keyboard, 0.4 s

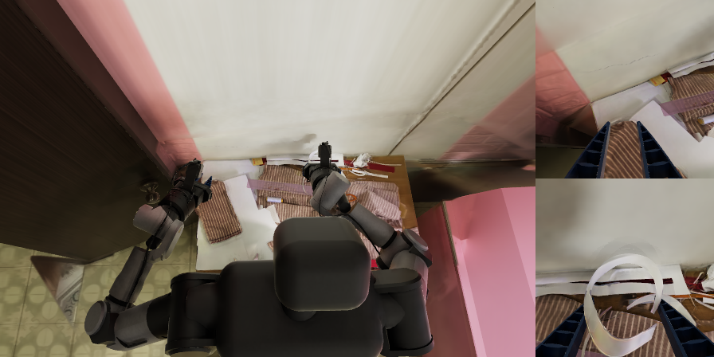R 169 1213 471, 0 76 64, 100 0 -1, 71. L -226 1116 391, 28 62 73, 93 0 -36, 29. Camera 1307, -1 94 33, 100 2 0

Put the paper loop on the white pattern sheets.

R> a70 r16 s68 i1 q22 j1 x3
